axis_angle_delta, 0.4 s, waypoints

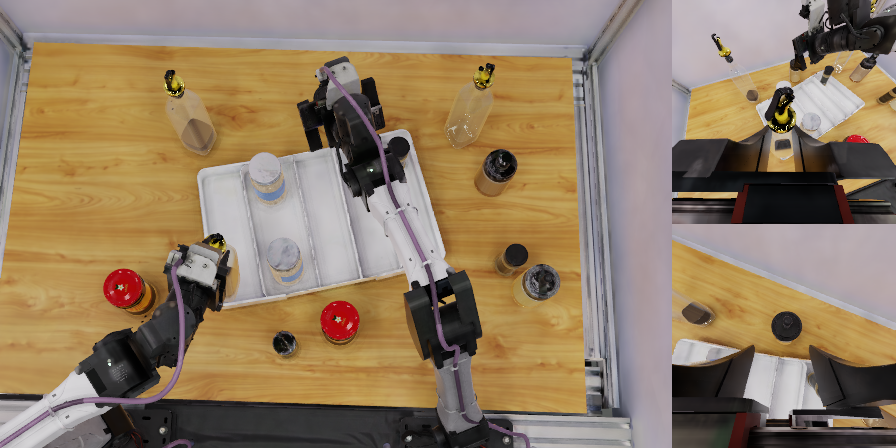R 560 -72 157, 78 33 -54, 39 -92 0, 86. L 269 102 296, 92 -28 -27, -31 -95 -6, 30. Camera 17 -92 1465, 25 1 -97, 3 -100 0

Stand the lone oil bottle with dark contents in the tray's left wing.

right position: 0.7 -0.2 0.6; rotation: 0.33 -0.90 -0.30 1.7; gripper: 8.7
left position: 0.4 0.3 2.2; rotation: -0.74 -0.57 0.37 5.9; gripper: 1.6
